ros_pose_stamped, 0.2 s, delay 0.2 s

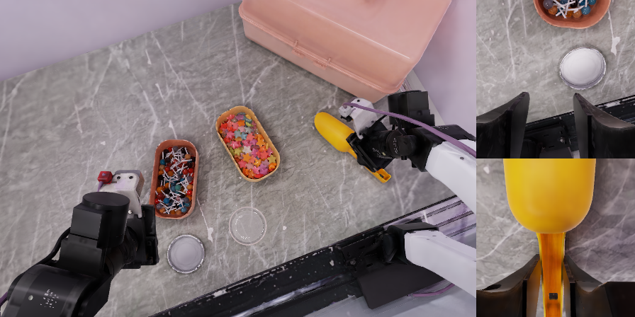R 212 -347 23, 31 12 -94, 39 -92 1, 22. L 200 175 157, 34 -14 -93, -32 -95 2, 46. Camera 146 -8 752, 23 -7 -97, -35 -94 -1
right_pose: {position: {x: 0.2124, y: -0.3468, z: 0.0231}, orientation: {x: -0.966, y: -0.196, z: -0.168, w: 0.031}}
right_gripper: {position: 0.0222}
left_pose: {position: {x: 0.1998, y: 0.1753, z: 0.1567}, orientation: {x: 0.970, y: -0.156, z: 0.181, w: 0.041}}
left_gripper: {position: 0.0458}

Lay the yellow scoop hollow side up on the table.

right_pose: {position: {x: 0.2321, y: -0.3290, z: 0.0837}, orientation: {x: -0.949, y: -0.177, z: -0.256, w: 0.044}}
right_gripper: {position: 0.0000}
left_pose: {position: {x: 0.2069, y: 0.1486, z: 0.1656}, orientation: {x: 0.959, y: -0.113, z: 0.169, w: 0.197}}
left_gripper: {position: 0.0461}
